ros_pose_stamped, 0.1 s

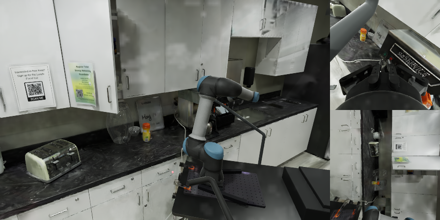R 18 -676 366, 81 -32 -48, -10 -90 42, 18. Camera 41 1129 901, 22 -92 -32, -97 -23 0
pose: {position: {x: 0.0185, y: -0.6757, z: 0.3664}, orientation: {x: 0.860, y: 0.057, z: 0.459, w: 0.216}}
gripper: {position: 0.0178}

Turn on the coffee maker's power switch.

pose: {position: {x: 0.0212, y: -0.6776, z: 0.3675}, orientation: {x: 0.860, y: 0.058, z: 0.459, w: 0.216}}
gripper: {position: 0.0177}
